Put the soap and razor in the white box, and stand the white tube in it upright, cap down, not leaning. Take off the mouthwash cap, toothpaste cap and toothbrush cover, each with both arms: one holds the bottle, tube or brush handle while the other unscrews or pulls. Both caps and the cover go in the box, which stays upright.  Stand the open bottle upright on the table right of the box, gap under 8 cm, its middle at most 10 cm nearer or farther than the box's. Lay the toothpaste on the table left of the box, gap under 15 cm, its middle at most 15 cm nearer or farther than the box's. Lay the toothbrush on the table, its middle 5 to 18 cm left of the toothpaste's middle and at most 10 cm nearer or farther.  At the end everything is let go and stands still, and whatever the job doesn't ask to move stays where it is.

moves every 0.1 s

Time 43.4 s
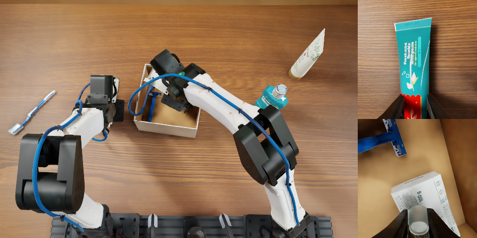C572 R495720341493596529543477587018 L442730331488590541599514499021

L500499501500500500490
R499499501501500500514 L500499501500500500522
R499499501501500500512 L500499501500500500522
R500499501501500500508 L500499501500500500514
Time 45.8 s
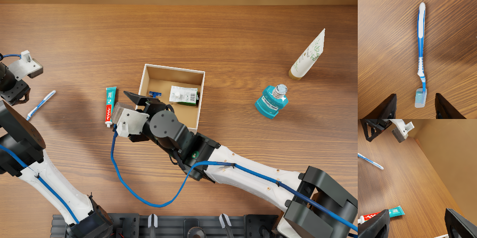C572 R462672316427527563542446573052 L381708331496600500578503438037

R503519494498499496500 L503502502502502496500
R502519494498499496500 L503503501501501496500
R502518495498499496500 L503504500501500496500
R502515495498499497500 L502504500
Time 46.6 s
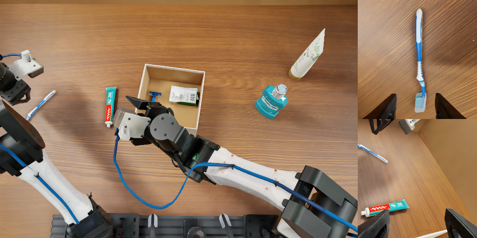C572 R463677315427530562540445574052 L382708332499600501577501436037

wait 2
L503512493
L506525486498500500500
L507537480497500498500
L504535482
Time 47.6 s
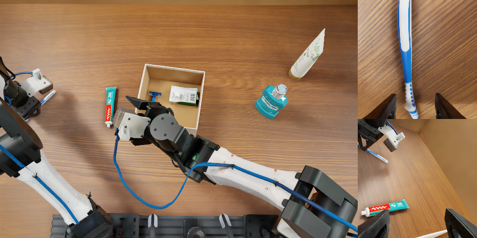C572 R463677315427530562540445574052 L382728328500600501578501437037

L498517499
L502511495
L503507494
L503506495
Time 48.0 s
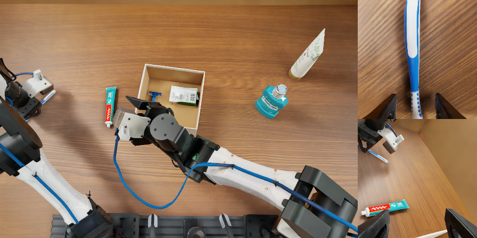C572 R463677315427530562540445574052 L381730328499600502577502437037

L503506495
L503506495
L502505495
L501503497
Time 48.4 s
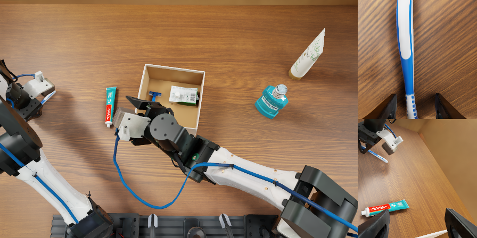C572 R463677315427530562540445574052 L381731328499600501577501436037

L500501498
L500501498
L500501498499500500463
L500501498499500500463
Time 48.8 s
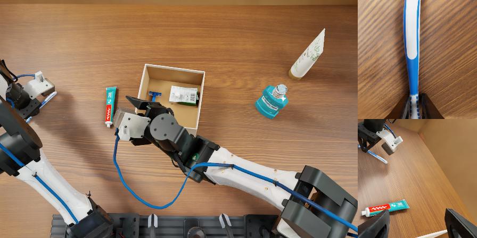C572 R463677315427530562540446574052 L382731327500600501577501436011

L500501499499500500488
L500501499499500500492
L499501499499500500492
L499501499499500500492
L496480504502500502492
L492458509505499504492
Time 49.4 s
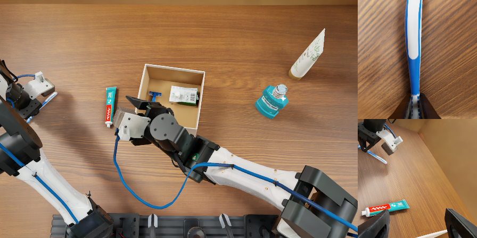C572 R463677315427530562540446574052 L382730326501600499577499436009

L495463510503490500492
L497470514502480496492
L514474518500469492492
L530480522499461488492
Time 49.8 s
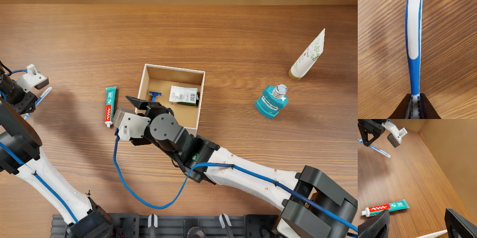C572 R463677315427530562540446574052 L383723327506600494587492451009

L545475526499454488492
L554466533500451489492
L556459535500448490492
L552455533501446491492
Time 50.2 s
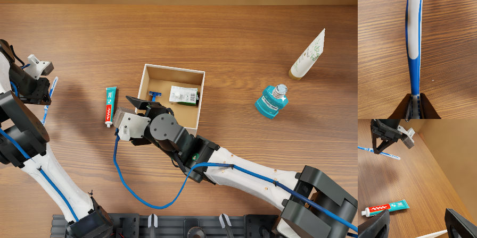C572 R463677315427530562540446574052 L399718331520598492598480493009

L548451531501444491492
L548445529501444490492
R495505513496501504500 L549442529501445490492
R490511526492502507500 L550444527500446489492
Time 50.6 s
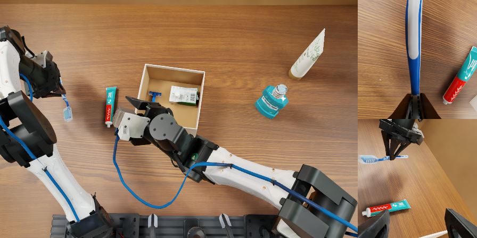C572 R462680316427532561540447575052 L412710337529596499586474544009

R482517537487501511500 L550451522497450487492
R477511547485501515500 L550459517495453485492
R472501537489499514500 L545469513494459485492
R470496524493498511500 L541476511493465486492
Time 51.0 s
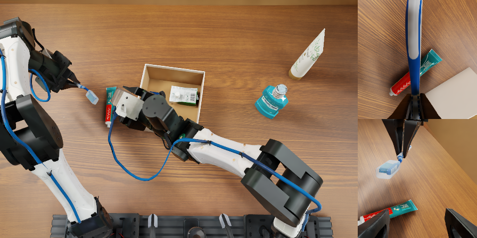C572 R457690328427535558545462581052 L425704341538592505557472577009

R477488512497497508500 L529478509497476490492
R486483508500498507500 L519478506500486494492
R492481506501499505500 L513477505503492497492
R494483506502500504500 L511477504504496498492
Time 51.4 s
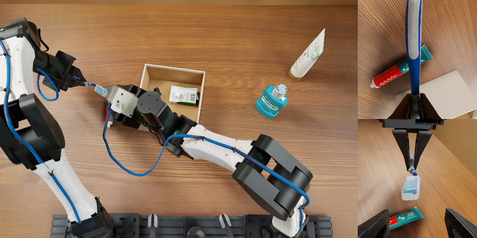C572 R453691329424535556545466583052 L428704342542591506543474586009

R495483507502500504500 L510477504505497499492
R496484507502500504500 L510477504505498499492
R497487505502500503500 L509481503505499499492
R499493504 L506489502503500499492
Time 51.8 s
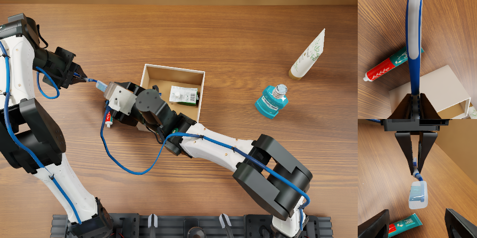C572 R452688329423532556546467582052 L430699343542590511541470586009

R500496504 L503497501
R501497503
R501498502
hold
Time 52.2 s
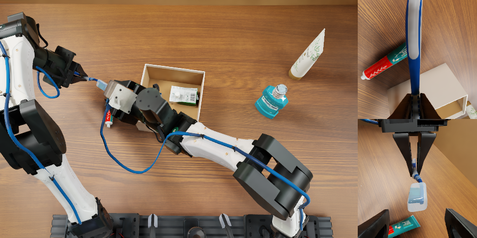C572 R452687330423531556546466582052 L431698344543590512541469586009

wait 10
R491505507
R481509513501501501500
R479511515
R483513513
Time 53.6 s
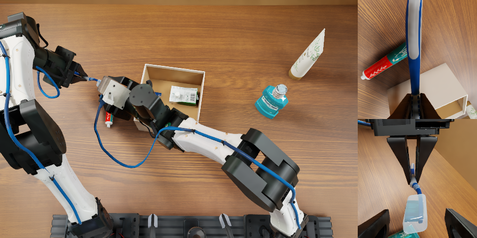C572 R447689334423529557547466582052 L431698344543590512541469586009

R490507507
R495502503
R499503500
R499504500
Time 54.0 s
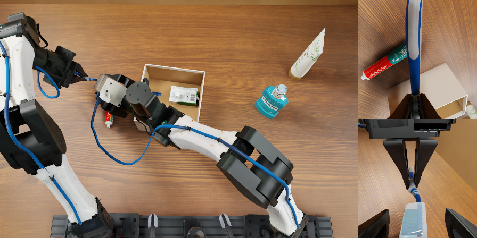C572 R445689336423528557547466581052 L431698344543590511541469586009

R499505499
R499505499
R500505499499500498460
R500504499499500499460
R499502499500500499481
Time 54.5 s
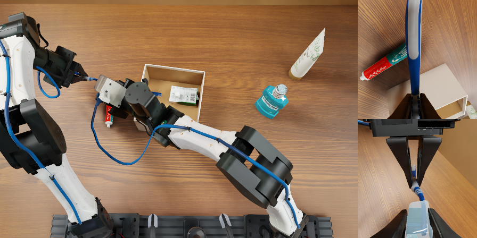C572 R445690335423530556546466582020 L431699344543590512541469586009

R500501501500501500492
R500500501500501500492
R500500501500501500492
R504500498
R508501496499501499490
R514498492
R520494487
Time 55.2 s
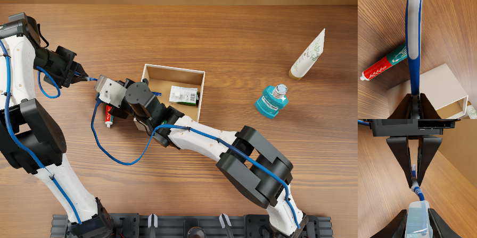C572 R445690335423530556546467582020 L432699343543590511541470586009

R527492482
R530491479 L497499501
R526491481 L495499501
R523491483501500501490 L496499501
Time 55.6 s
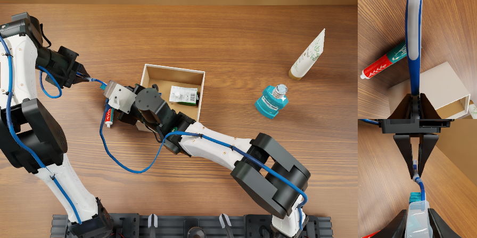C572 R452688330424531557547467582019 L432699343543590510542470586009

R516493488 L496498501
R511495491 L497498500
R507492493 L499499501
R507490494 L500499500
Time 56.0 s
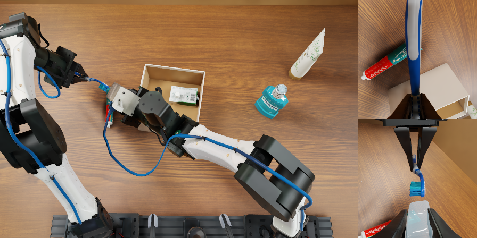C572 R454689329424532557547467582019 L431699343543590511542470586009

R507491494
R507490494
R505491495
R502493497
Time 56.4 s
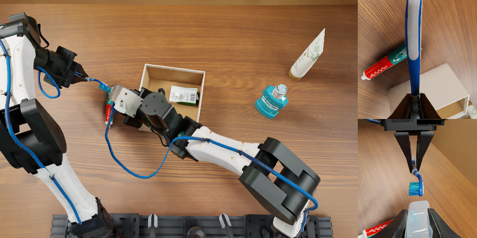C572 R455686328424530557548466581019 L431699343543590511542470586009

R501498498
R500501498
R500502498
hold
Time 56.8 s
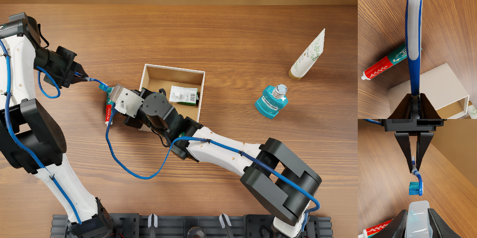C572 R456686328424530557548466581019 L431699343543590511542470586009

hold
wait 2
R500489500495502501490 L496511493500507504492
R501479500490504502490 L491522485499515508492
R508479502477510502490 L483534477500526515492
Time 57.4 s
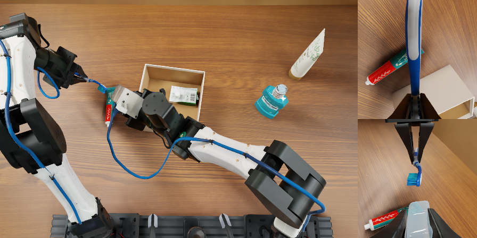C572 R458688326426539555547472583019 L430701343540591510549470582009

R512477506469516504490 L477542471500534519492
R523483510464523505490 L470546468502540522492
R534490516461528504490 L466545467503543524492
R537507520460534501490 L469540468503543524492
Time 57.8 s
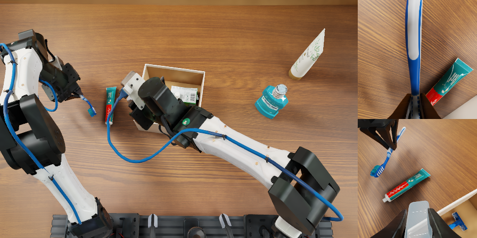C572 R468689326442566548564501577019 L421718336523597503579480557009

R533517520461536499490 L473532471502543524492
R523526517463538498490 L481523477501538521492
R518539516463539495490 L488520481499533519492
R514546515465542493490 L494518488498523513492
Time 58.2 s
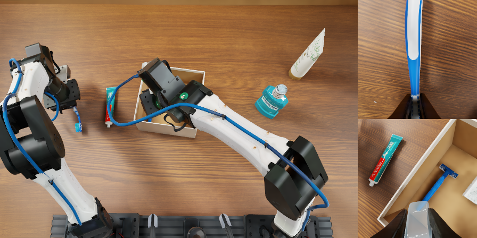C572 R479697328464588533588519544019 L414727332505600502596495527009

R512545515468543492490 L497517494498514508492
R507544514473544491490 L501512496498509505492
R505546513476543489490 L504511492496506503492
R507548506484532490490 L507511489495504501492
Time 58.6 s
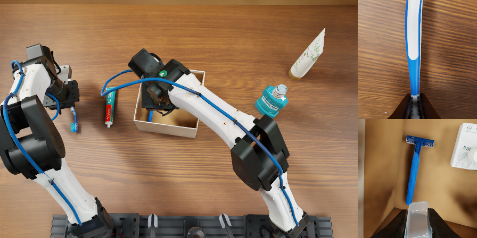C572 R482710329486598513599514501019 L412728333500600505598499520009

R511548501491520492490 L508511489495504501492
R507540501497511496490 L508510490495503501492
R501537503500506499490 L508510490495503501492
R502529502500504498490 L506508492496502500492
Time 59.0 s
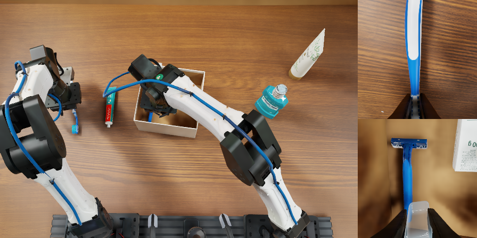C572 R481719330486598512598515490020 L413729332499600502598500518009

R506523499498503496490 L503506494
R506518499498502495490 L501504496
R505517500498502496490 L501503498
R505517500499502496490 L501501499
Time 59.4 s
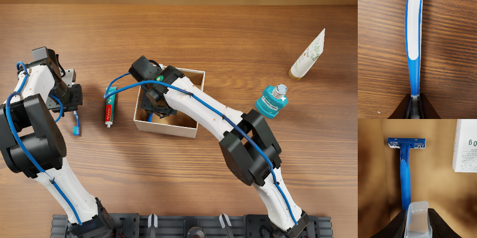C572 R481720329486598512598515489020 L414730331500600501598500517009

R505517500498501496490
R506516499498501496490
R505513499499501496490
R503506500
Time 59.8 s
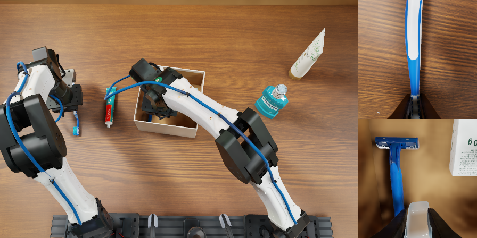C572 R482724329489599511599512488020 L414731331500600501598500517009

R502501500
hold
hold
hold
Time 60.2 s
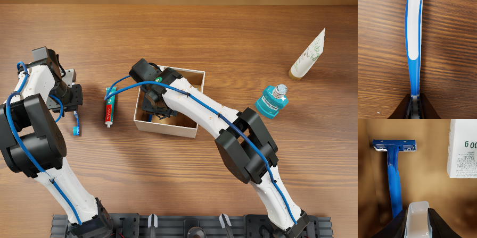C572 R483724330490599512599511488020 L414731331500600501598500517009

R500500499499500500514 L500500500501500500522
R500500499499500500514 L500500500501500500522
R499500500500500500510 L500500499500500500516
hold
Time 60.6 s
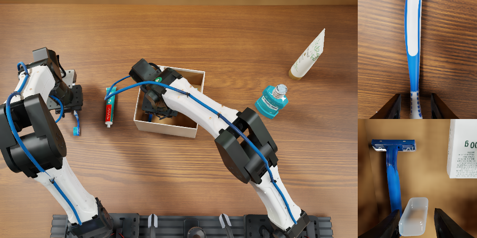C572 R483724330490599512599511487032 L414731330500600500598500517029

hold
hold
R496474504502500503500 L497480507503501501500
R493449507504500505500 L495461513506502503500
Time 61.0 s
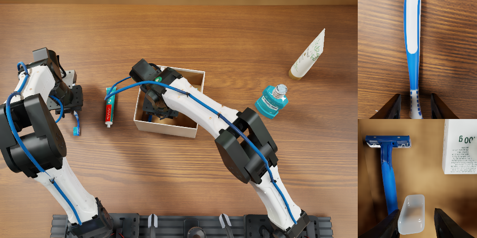C572 R484723329492599510599509487032 L414730329501600498599500517029

R496431510503496511500 L503453514508505503500
R501421511503493516500 L510448516510508504500
R527429500501488523500 L526452504507510503500
R546438492501483529500 L536459495504511502500
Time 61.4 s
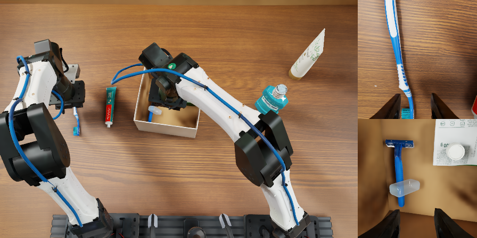C572 R490708330481598508598520490032 L420719330499600501600501509029

R561446481507479531500 L546462486503510501500
R560453477515477532500 L552466479501509500500
R558458471525476530540 L553465481502509501500
R557461468532477527540 L552463485504509501500
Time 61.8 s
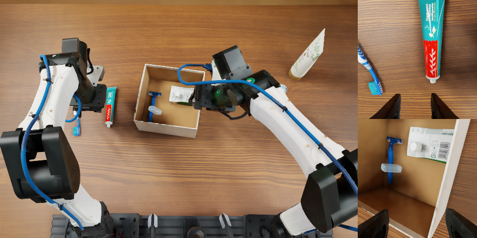C572 R515696325452585520588547509062 L438709323499600500600501492029

R559468465538479521524 L552460489506512501500
R559475465542481516506 L552459490508515501500
R560486466544483510500 L552456494510519501531
R559493468545485505500 L551453498513523500531
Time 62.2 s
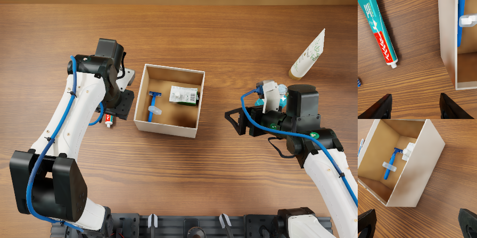C572 R540692316440564548580549535077 L457699318499600504596502471053

R558504473543487500500 L549452501514526499514
R556509478542488497500 L548452499515529499500
R552517483538488496500 L549455496513531499500
R549521487536488496500 L551457492512531499500
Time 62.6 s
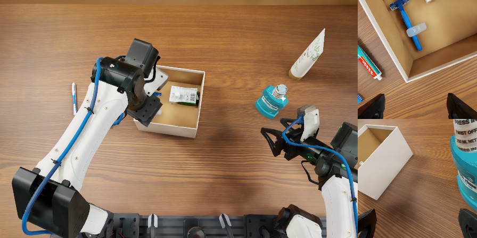C572 R565700310442547567582535546077 L474688315502599513581506442060

R549516498538488492500 L548462493511528498500
R551509507542490488500 L544466493510524498500
R540501513541492485500 L535474493507518499500
R531497517539494484500 L530482492503513500500
